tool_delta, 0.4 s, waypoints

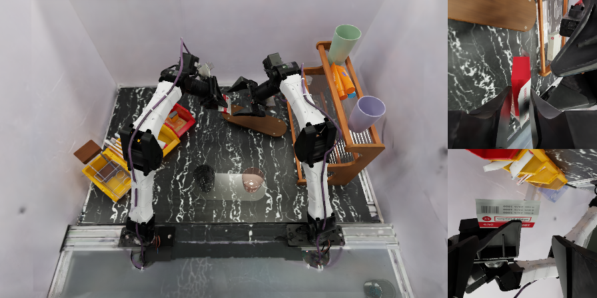R 22 706 609, -77 64 0, 22 26 -94, 89. L -19 723 617, 73 64 25, 68 -73 -13, 16. Camera 947, -2 86 50, 100 2 0

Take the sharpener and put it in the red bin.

R518509464509524457499 L518424464523501530484
